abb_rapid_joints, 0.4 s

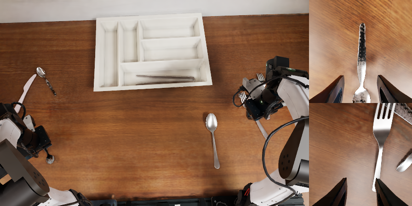R joints -14 101 67 -59 0 -35, 292 -318 69, -5 1 -100, 37 -93 -3, 36. L joints 37 94 51 -44 0 6, 211 411 24, 0 1 -100, 53 -85 -1, 42. Camera 18 28 898, 37 -1 -93, -3 -100 0
T_ROB_R: MoveAbsJ [-13.7,100.8,67.5,-58.6,0.1,-35.5], vmax, fine, tool0;
T_ROB_R: g_MoveTo 35.9;
T_ROB_L: MoveAbsJ [36.7,94.4,50.7,-43.6,-0.5,5.6], vmax, fine, tool0;
T_ROB_L: g_MoveTo 41.7;

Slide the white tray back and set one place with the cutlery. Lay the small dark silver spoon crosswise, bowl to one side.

T_ROB_R: MoveAbsJ [-16.3,102.6,70.4,-57.8,0.4,-40.8], vmax, fine, tool0;
T_ROB_R: g_MoveTo 37.0;
T_ROB_L: MoveAbsJ [36.6,96.2,49.1,-40.7,-0.4,5.4], vmax, fine, tool0;
T_ROB_L: g_MoveTo 40.6;
